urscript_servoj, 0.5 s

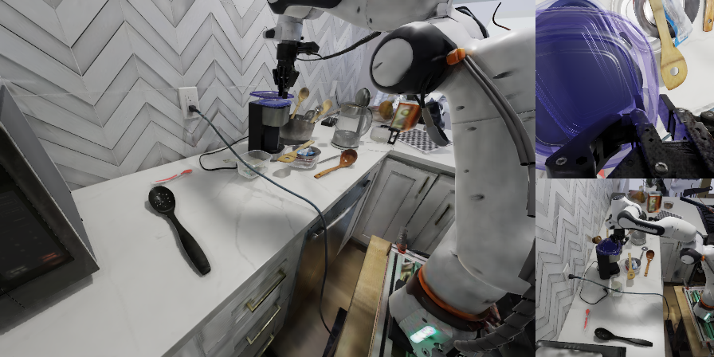R joints -14 28 -15 -53 9 81 -96, 627 -254 300, -1 1 -100, -94 34 1, 21. Camera 207 432 408, 48 -70 -53, -81 -59 6
servoj([-0.2410, 0.4830, -0.2628, -0.9281, 0.1512, 1.4116, -1.6775])
rq_move(194)

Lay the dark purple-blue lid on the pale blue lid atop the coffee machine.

servoj([-0.2386, 0.4926, -0.2682, -0.9680, 0.1468, 1.4739, -1.6736])
rq_move(255)
